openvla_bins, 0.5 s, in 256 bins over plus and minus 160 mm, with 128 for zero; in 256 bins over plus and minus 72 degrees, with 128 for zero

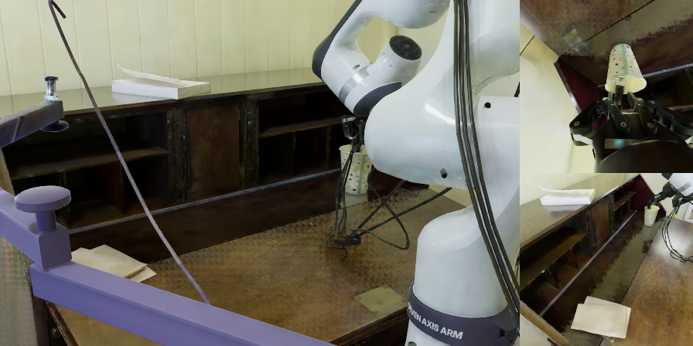R 251 -84 1408, -9 46 88, -99 5 -13, 40. Camera 468, 0 -95 -30

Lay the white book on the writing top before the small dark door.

118 93 104 128 127 129 201
